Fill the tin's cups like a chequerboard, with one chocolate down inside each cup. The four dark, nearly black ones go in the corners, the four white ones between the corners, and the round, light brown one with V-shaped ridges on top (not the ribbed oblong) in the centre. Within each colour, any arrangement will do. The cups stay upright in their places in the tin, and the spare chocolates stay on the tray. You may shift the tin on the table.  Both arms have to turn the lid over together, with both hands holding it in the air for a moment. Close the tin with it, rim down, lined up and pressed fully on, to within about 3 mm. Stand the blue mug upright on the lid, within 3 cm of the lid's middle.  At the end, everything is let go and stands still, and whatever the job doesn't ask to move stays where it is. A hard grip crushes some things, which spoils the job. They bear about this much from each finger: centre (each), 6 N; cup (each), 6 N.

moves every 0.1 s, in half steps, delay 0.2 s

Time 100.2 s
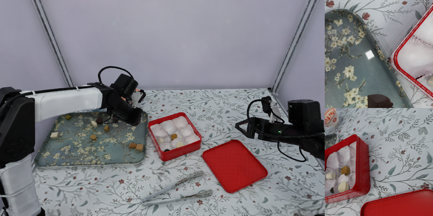C541 R573631367449552568584548526092 L476643389527586542585498448020

L677486463507586492500
L673490455504586494500
L668492451502586494500
L642508447498574498500
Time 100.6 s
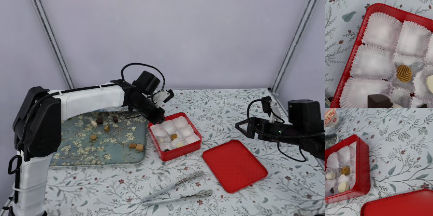C541 R573631367449552568584548526092 L501641389544583534562499421020

L614524447494564500500
L573546449490544505500
L545558453486532507500
L531560454486520507500
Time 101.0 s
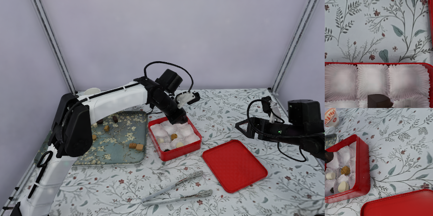C541 R573631367449552568584548526092 L522642387553582521536501407020

L533554458486516505500
L537544460488514503500
L540538463490514501500
L532524466492512499500
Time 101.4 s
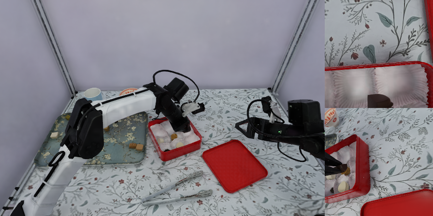C541 R573631367449552568584548526092 L525652383549586514530498405020

L524512471492510497500
L520500477494508496500
L519496481496508494500
L519496481496508494500
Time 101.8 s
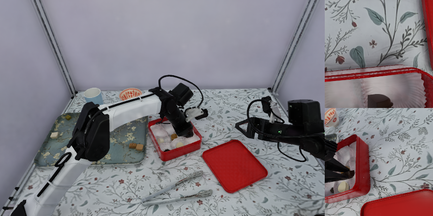C541 R573631367449552568584548526092 L527657381547588511528497404020

L519496481496508494500
L519496481496508494500
L517496485496508496500
L513496491498506496500
L506498498
